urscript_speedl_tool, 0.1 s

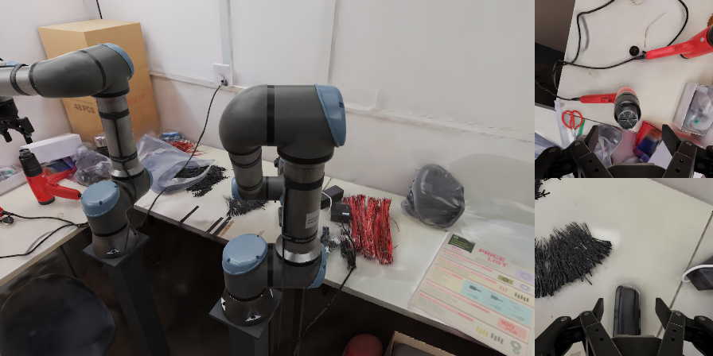R 69 754 1013, -3 90 44, 100 -1 8, 75. L -944 552 1104, 0 100 0, -98 0 19, 88. Camera 830, 0 54 84, 100 0 0

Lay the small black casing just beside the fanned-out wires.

speedl(in_tool([0.000, 0.000, 0.000, 0.00, 0.00, 0.00]), a=5) # right
rq_move(39) # right
speedl(in_tool([0.000, 0.000, 0.000, 0.00, 0.00, 0.00]), a=5) # left
rq_move(0) # left
